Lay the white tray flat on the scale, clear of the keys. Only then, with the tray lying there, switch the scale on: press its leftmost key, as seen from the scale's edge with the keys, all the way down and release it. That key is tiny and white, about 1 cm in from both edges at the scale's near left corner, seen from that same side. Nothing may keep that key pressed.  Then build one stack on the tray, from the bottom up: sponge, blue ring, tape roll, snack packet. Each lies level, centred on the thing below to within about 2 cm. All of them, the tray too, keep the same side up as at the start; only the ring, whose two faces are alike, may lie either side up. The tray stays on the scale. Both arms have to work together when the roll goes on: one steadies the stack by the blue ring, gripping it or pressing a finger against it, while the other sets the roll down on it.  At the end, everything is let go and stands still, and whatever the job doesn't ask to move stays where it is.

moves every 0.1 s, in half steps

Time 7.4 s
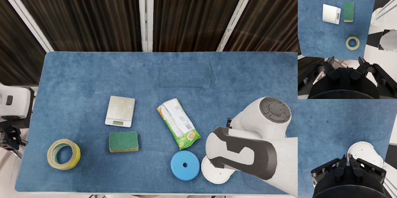C566 R569703297499600500500500400005e559551227 L412656296500600500506500400085e430552185

R471390506498506499495
R454398514499510497495
R441410521499514497495
R433422526499518497495
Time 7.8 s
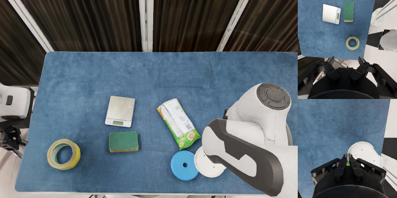C566 R561691301499600501493501400005e557549217 L412656296500600500506500400085e430552185

R428442530496520498495
R427458534496522498495
R426468536496524498495
R448478526496518498495
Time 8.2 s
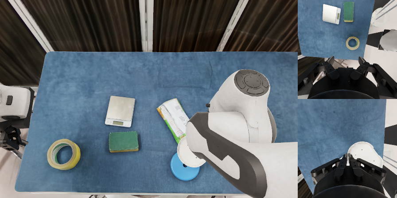C566 R548686307500600502483502402005e555549216 L412656296500600500506500400085e430552185

R447486528494518499495
R444490534494520499495
R435490540494524499495
R446490534494520499495
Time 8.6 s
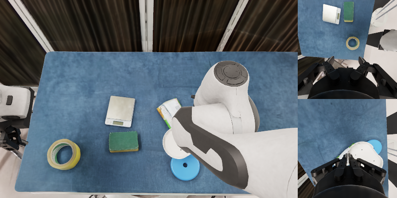C566 R538686312499600502472502404005e553550221 L412656296500600500506500400085e430552185

R443490537494520499495
R442490539495520497496
R435488544496524498496
R450488536496518498496
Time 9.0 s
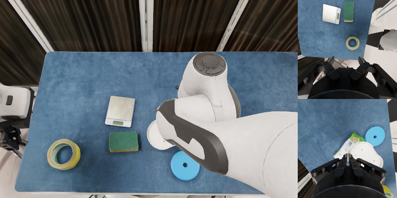C566 R527686318498600502462501408005e551551227 L412656296500600500506500400085e430552185

R449488538495518496496
R449486542495520496496
R441486550496522494496
R456486541496518494496
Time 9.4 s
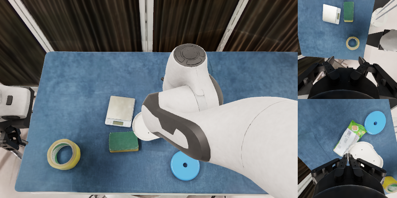C566 R516686323497600501452500412005e549554233 L412656296500600500506500400085e430552185

R453486544496518494496
R452488546496520494496
R444486553497522492496
R459486545497516492496
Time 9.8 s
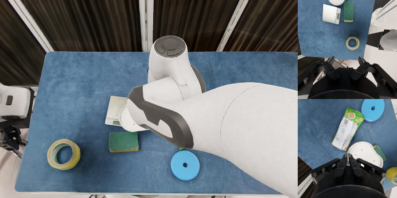C566 R506687329497600501443499418005e546557240 L412656296500600500506500400085e430552185

R456494546497516492496
R455500548497518492496
R448506553497522492496
R465502546499516493496
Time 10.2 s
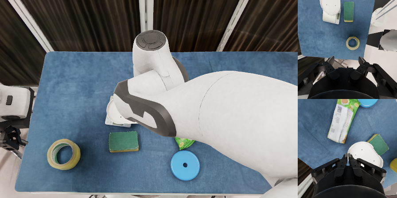C566 R497689333497600500436498423005e543560245 L412656296500600500506500400085e430552185

R467514546499514493496
R477520544500514491496
R479522545500514491496
R490514540500510491496
